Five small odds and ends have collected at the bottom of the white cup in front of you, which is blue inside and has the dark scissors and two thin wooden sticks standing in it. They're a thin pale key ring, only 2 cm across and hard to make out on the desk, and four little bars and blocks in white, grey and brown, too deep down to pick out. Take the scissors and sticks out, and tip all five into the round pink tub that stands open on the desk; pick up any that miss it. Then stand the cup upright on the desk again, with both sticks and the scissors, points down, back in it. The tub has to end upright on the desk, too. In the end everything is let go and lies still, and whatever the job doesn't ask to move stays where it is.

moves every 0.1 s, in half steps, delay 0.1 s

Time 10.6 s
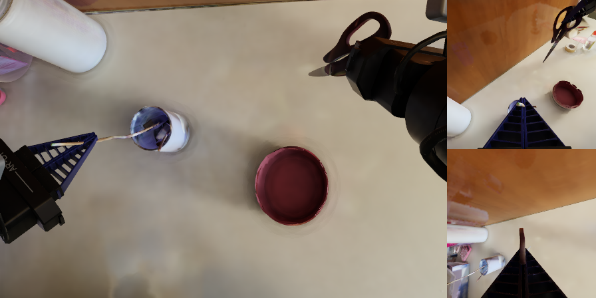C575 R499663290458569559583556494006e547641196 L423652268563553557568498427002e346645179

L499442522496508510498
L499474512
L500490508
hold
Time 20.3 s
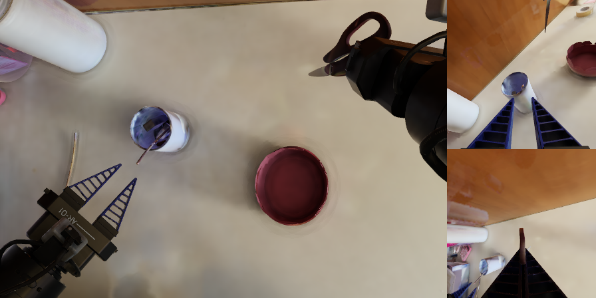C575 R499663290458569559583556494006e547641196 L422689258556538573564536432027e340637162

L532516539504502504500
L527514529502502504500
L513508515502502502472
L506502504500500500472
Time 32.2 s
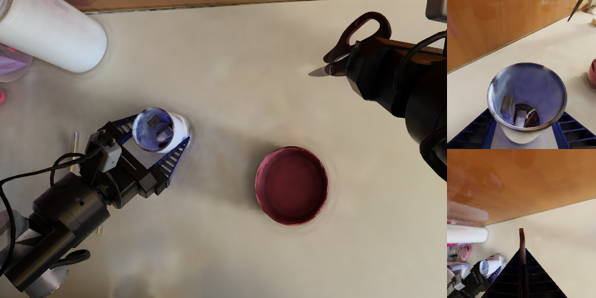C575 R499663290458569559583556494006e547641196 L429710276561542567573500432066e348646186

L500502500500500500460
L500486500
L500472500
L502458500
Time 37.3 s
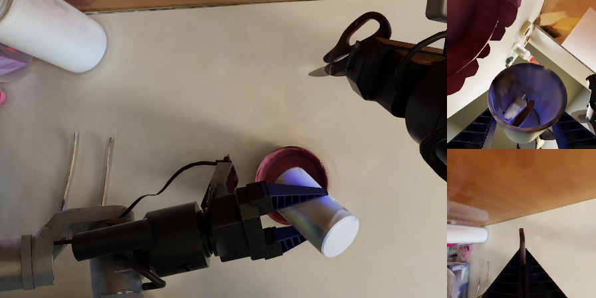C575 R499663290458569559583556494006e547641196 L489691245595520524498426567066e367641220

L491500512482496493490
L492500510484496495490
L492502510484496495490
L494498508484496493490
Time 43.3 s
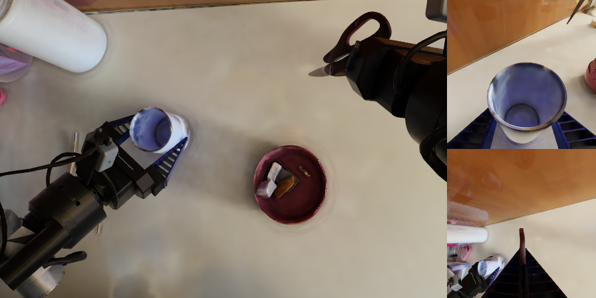C575 R499663290458569559583556494006e547641196 L429709276561543566574499432066e347645186

L502510500502500502490
L502508500
L500504500
hold
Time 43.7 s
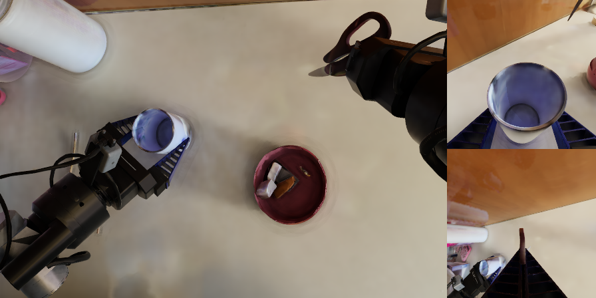C575 R499663290458569559583556494006e547641196 L429710276561543567574500433066e348646186

hold
hold
L502500500500500500535
L502500500500500500535
L502500500500500500529
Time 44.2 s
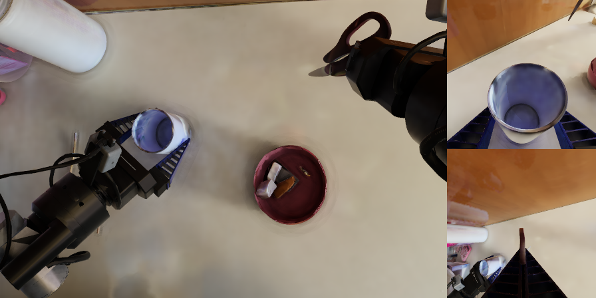C575 R499663290458569559583556494006e547641196 L429710276561543567574500433090e348646186

L500500500500500500509
hold
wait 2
L490492490
L481484479
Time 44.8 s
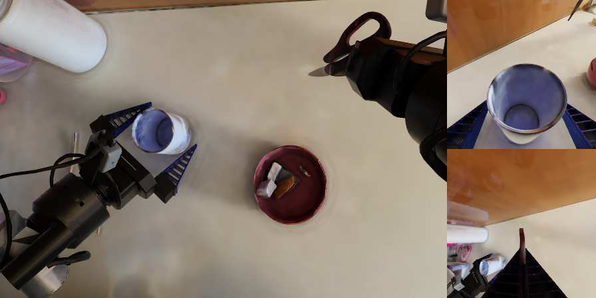C575 R499663290458569559583556494006e547641196 L429709275561542567574500432099e347645185

L463478466498498502500
L454472458494498504500
L469482471494498502500
L477494483488494505492
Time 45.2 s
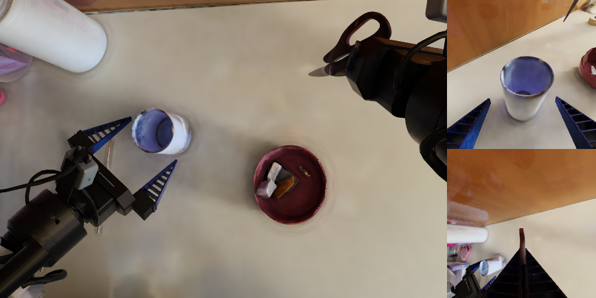C575 R499663290458569559583556494006e547641196 L422704269560545566574500433099e340639181

L473500485477488511492
L474502493471488513487
L482506499469488513491
L478510503471486517487
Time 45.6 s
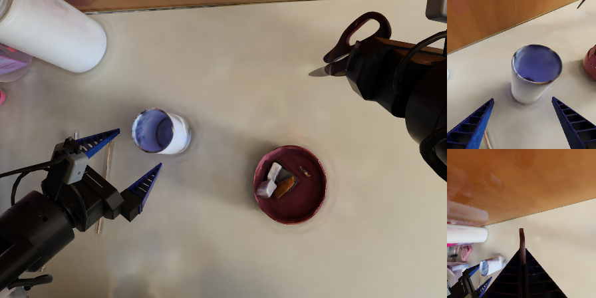C575 R499663290458569559583556494006e547641196 L416706267549563561581494442085e337633187

L480510501469486515491e504484550
L480510501469486515487
L478508505471486517491
L480510503469486515487
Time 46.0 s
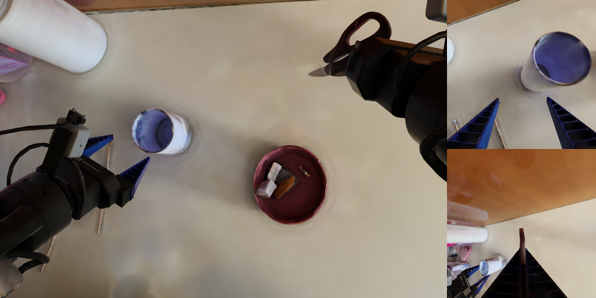C575 R499663290458569559583556494006e547641196 L412709267536579550587491452071e337630197

L478512503469486515491
L474512505469486517487
L476512505469486515491
L476510507469484515487
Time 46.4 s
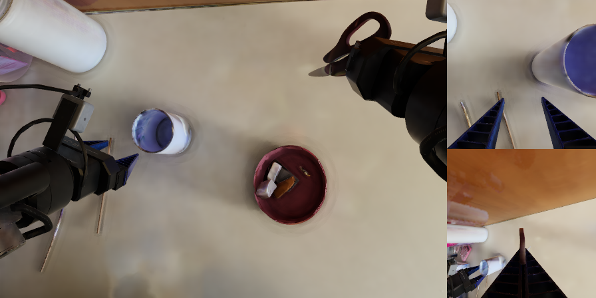C575 R499663290458569559583556494006e547641196 L407711267521593531593491465053e343628209

L474512505469484517490
L478512505471486517487
L478510503473488513491
L484506503482490509495
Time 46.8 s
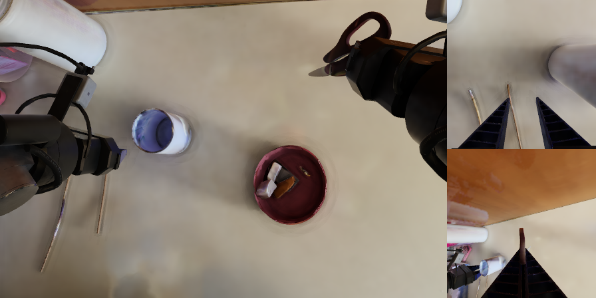C575 R499663290458569559583556494006e547641196 L402714267508599511597494476037e351628218

L484506503486490509491
L490508498486492507492
L490506500486494505495
L488506499486494505500
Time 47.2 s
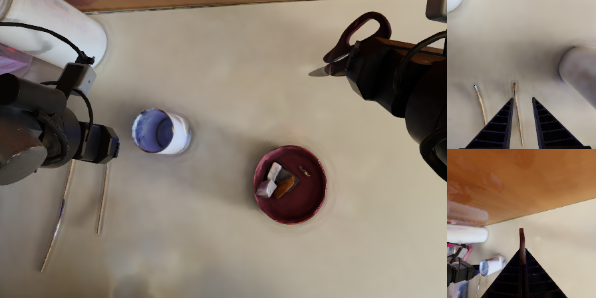C575 R499663290458569559583556494006e547641196 L400715267503600501598497482029e356628223

L490504502492496506500
L492504500492496506500
L492504498490494506500
L494502500494496504500
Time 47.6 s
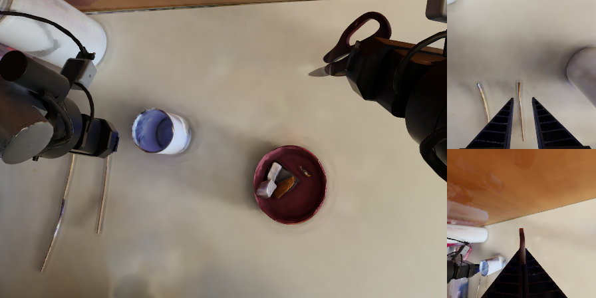C575 R499663290458569559583556494006e547641196 L398716267499600494599500486029e359628225

hold
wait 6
L500504498
L498508498500502500500
L498510498
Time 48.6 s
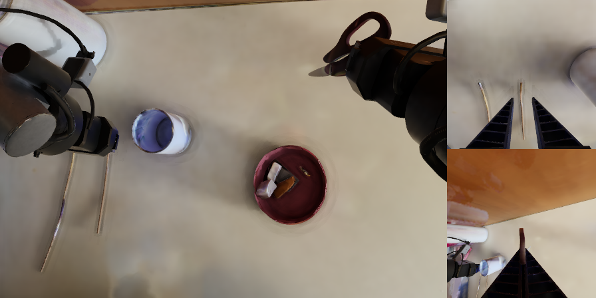C575 R499663290458569559583556494006e547641196 L398716267499600493599500485029e361629226

L498510500500502500500
L498510500
L496510500500502500500
L496510500
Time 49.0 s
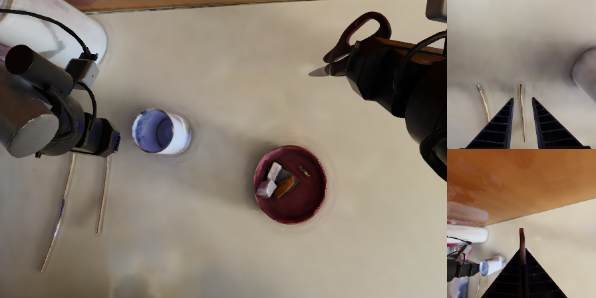C575 R499663290458569559583556494006e547641196 L397718267499600493599500484029e361629226

L498508500500502500500
L498508500
L498510500
L498510500
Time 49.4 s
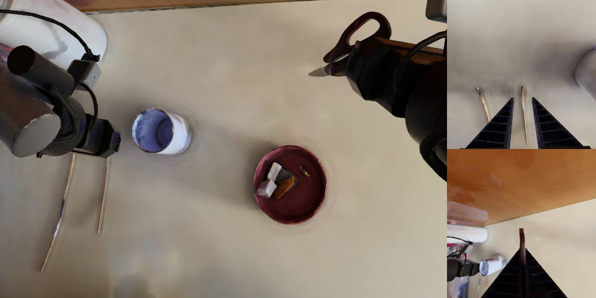C575 R499663290458569559583556494006e547641196 L397719267499600493598500483029e361630226

L500510500
L500510500
L498510500
L498510500
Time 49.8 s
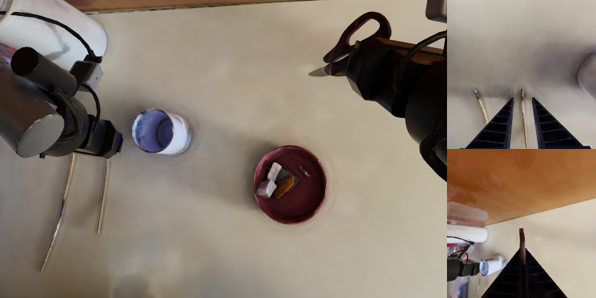C575 R499663290458569559583556494006e547641196 L397721267499600493598500483029e362630226

L500510500
L500500500
hold
hold
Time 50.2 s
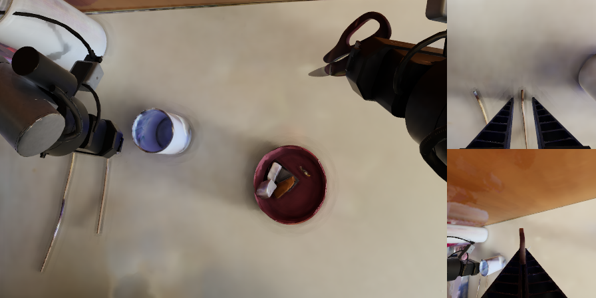C575 R499663290458569559583556494006e547641196 L398721267499600493598500482029e362630226

hold
L498502502500500500471
L498502502500500500471
L500500500500500500485
